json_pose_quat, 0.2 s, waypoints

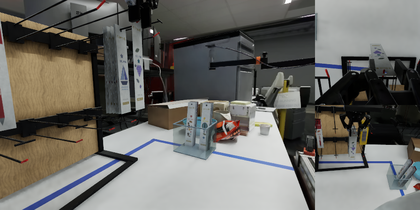R 394 140 393, 0 0 -100, -9 100 0, 33. Camera 191 398 267, 54 -83 -13, -84 -54 -2
{"arm": {"position": [0.394, 0.140, 0.393], "rotation": [0.002, 0.047, -0.999, 0.000], "gripper": 0.033}}

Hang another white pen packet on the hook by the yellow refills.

{"arm": {"position": [0.425, 0.142, 0.385], "rotation": [0.000, 0.047, -0.999, 0.000], "gripper": 0.000}}
